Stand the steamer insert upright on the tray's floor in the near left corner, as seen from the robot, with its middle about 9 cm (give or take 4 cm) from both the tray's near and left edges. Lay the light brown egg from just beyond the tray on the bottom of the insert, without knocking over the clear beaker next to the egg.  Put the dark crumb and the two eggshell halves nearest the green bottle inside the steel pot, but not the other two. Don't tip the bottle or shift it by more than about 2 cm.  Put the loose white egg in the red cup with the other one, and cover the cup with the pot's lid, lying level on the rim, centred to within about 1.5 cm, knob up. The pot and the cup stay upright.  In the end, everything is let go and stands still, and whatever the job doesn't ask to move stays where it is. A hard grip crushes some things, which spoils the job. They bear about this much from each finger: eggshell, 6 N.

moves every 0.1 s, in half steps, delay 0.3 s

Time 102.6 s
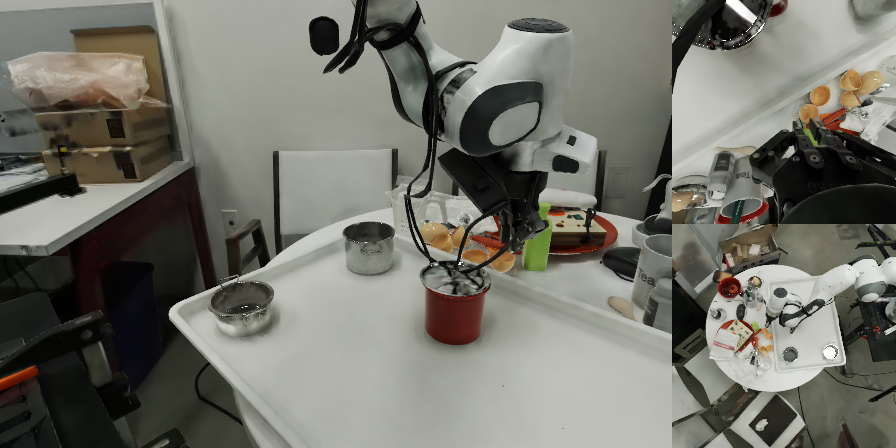C523 R567582415511595531477472593019e479463336

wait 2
R502518508
R503536517499498497500
R506552523
R511560527
R516556526
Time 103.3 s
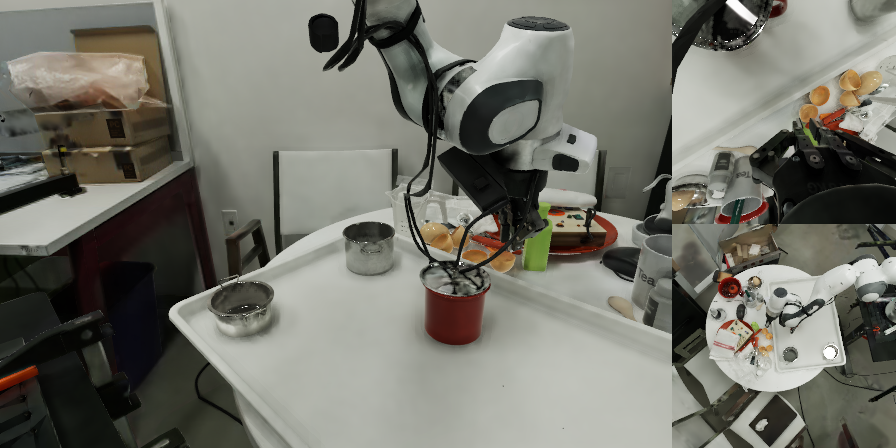C523 R567582415511595531476473593019e479463336

R521548522
R524542519
R523536516
R522534515
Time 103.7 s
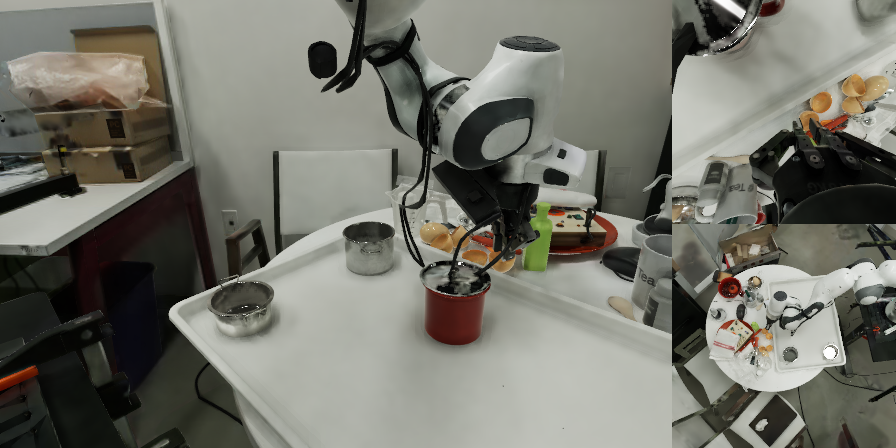C523 R565588418510595531476472593019e478468337

R518532512
R517530511
R517530511
R516530508
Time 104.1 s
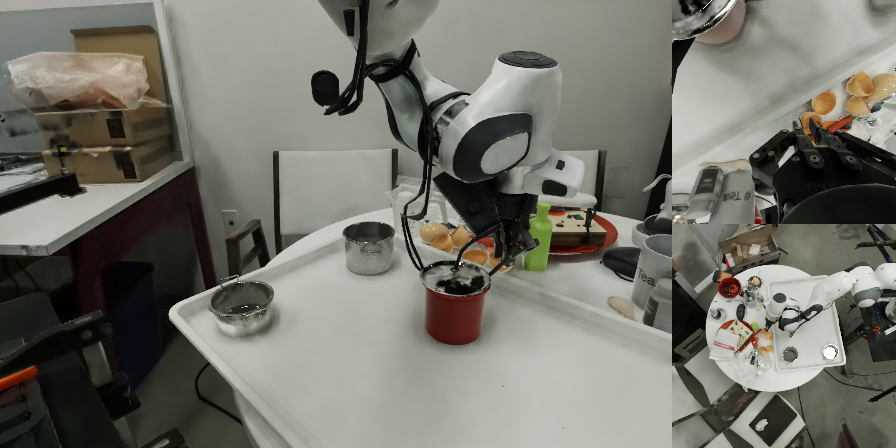C523 R567592419511594532476472593019e478474338

R515526506
R514520505
R512516503
R511514502
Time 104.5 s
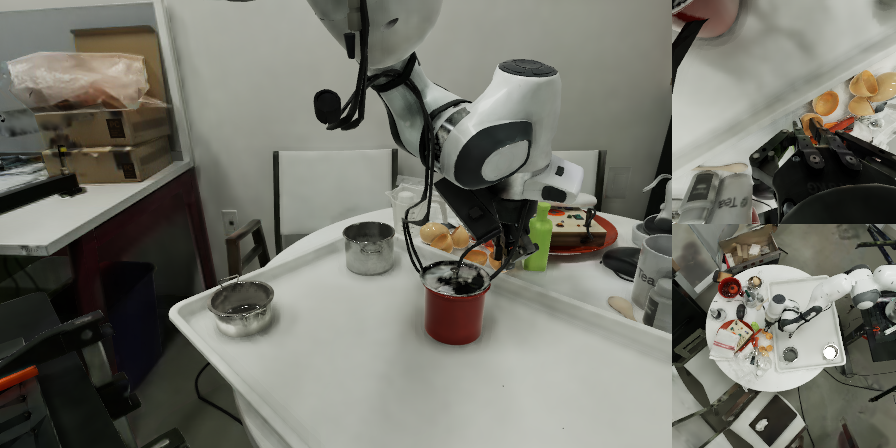C523 R567594420511594532475471593019e478478338

R510512500
R510514500
R512508501
R515500506
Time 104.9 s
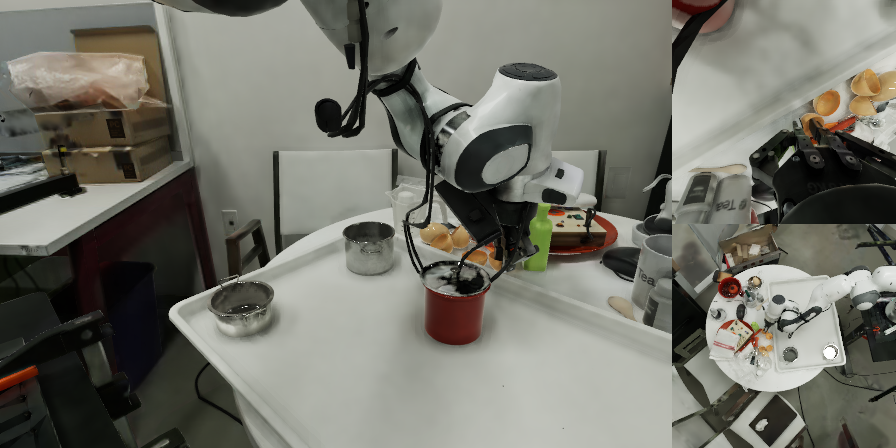C523 R567595421511594532475471593019e477480338

R517490507
R500500500500500500500
hold
hold
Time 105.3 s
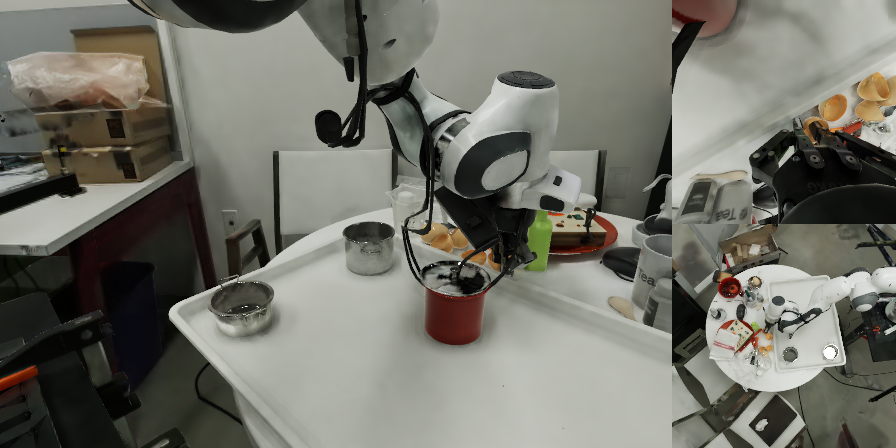C523 R567598420510595530476473593019e477482338

hold
R504496498501500498500
R508492498
R508492498
R508492498
R508492498
R508492498
R508492498
R507492500
R506492499
R504494501
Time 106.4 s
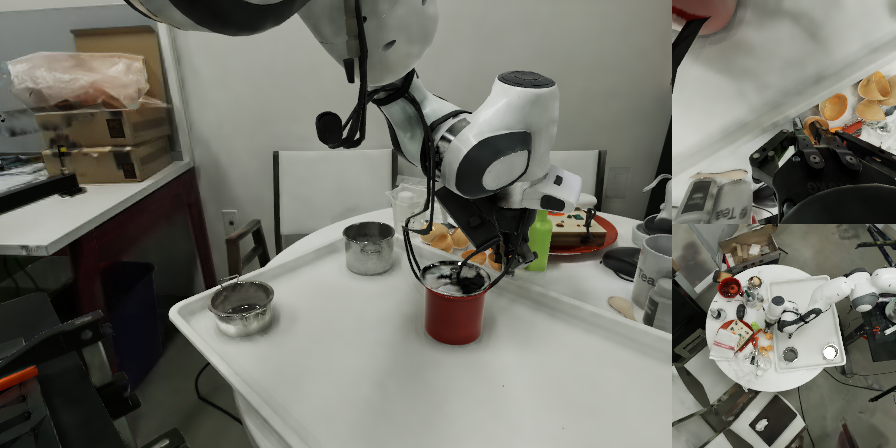C523 R567598420510595530476473593019e477483338

R502494501
R499496502
R499496502
R499496502
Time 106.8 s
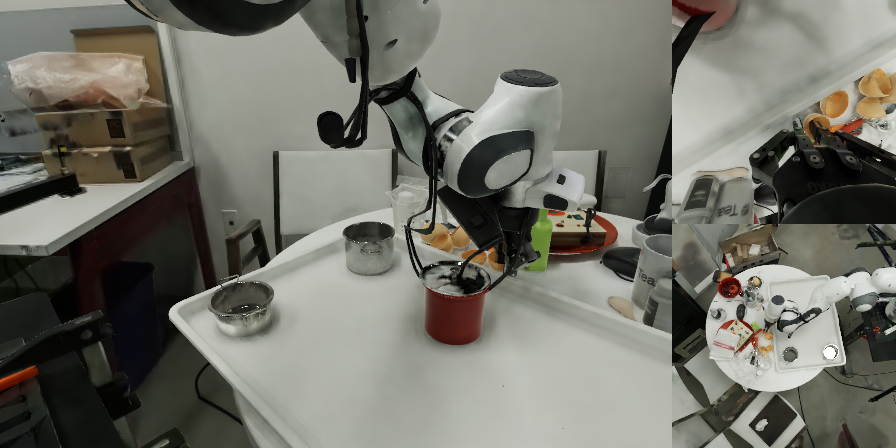C523 R568597420511595530476473593019e477483338

R499498502
R497498501
R497498501
R496498502
R496498502
R496498499
R496500499
R497500498
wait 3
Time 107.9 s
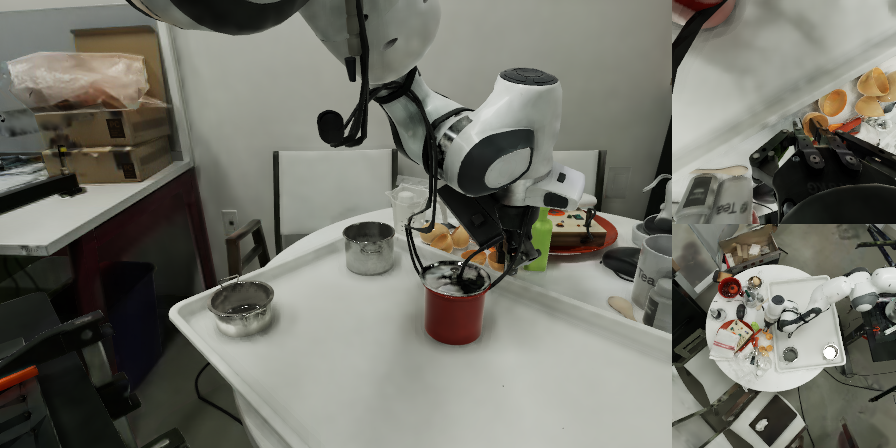C523 R568596420511594531475473593019e477483338

hold
hold
hold
hold
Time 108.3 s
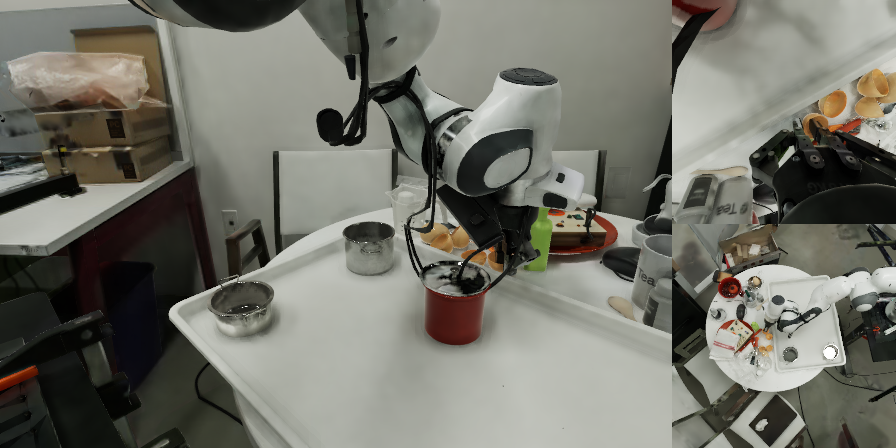C523 R568596420511595531475473593019e477482338

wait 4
R499500502501500498490
R500500500501500498490
R500502500500500500492
hold
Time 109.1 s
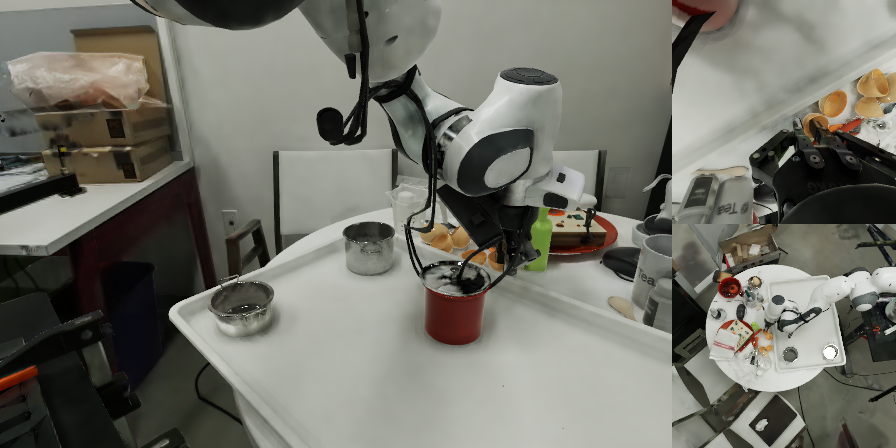C523 R568596420511595531475473593018e477482338

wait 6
R502500508
R502500516
R503492521
R504488527
R502474526
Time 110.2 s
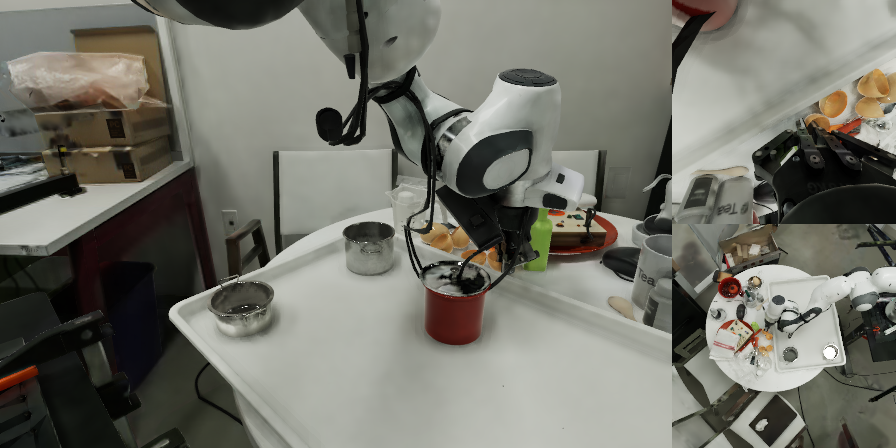C523 R568596420511594531475473593009e477482338

R501464520
R501450513
R498436506
R480428501496504502500
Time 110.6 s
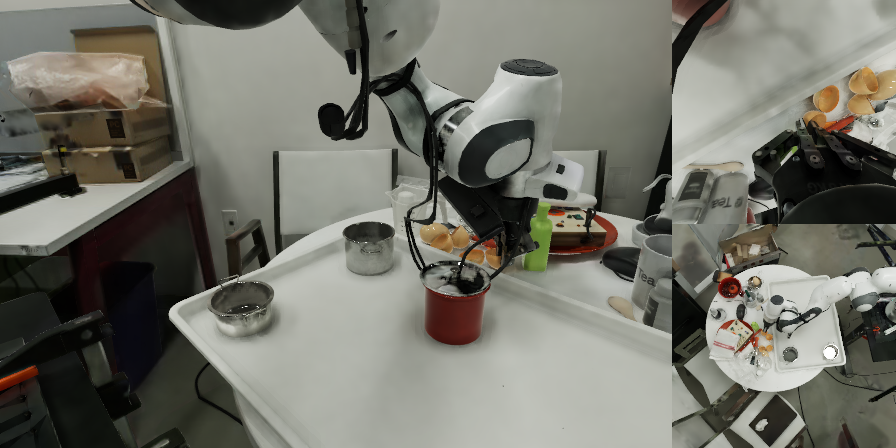C523 R568593423511594531474472592009e477481339

R461424500493504503500
R434430501488504507500
R417438502484504506500
R405448498481504506500
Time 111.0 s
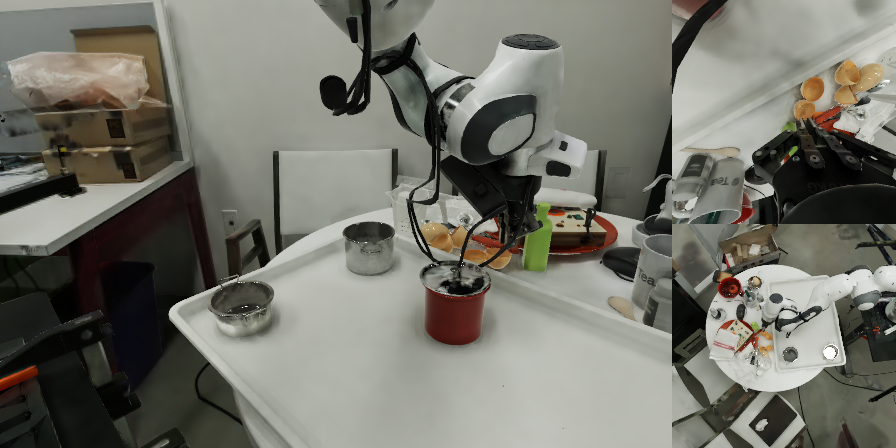C523 R569585425512594532473472592009e476475339

R399454492478504507500
R399458489477504506500
R401458486477506506500
R402460487478506504500
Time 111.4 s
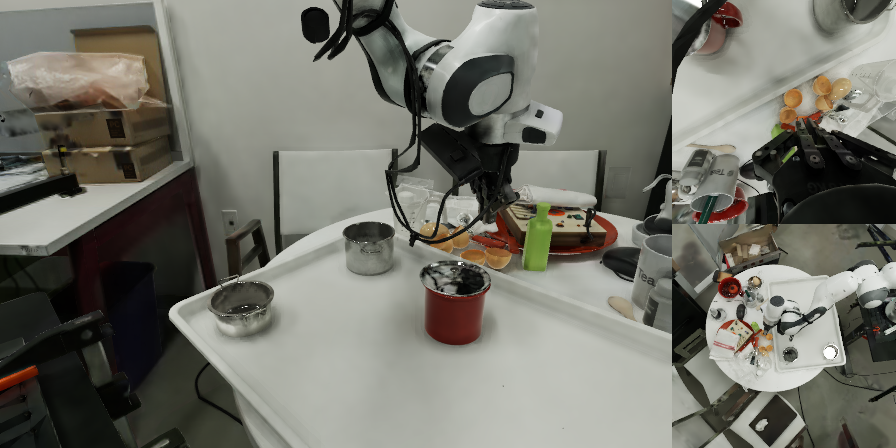C523 R559576429509595529473475593009e474462342

R404460488479506505500
R406464489481506504500
R407464490481506504500
R406468492481504504500
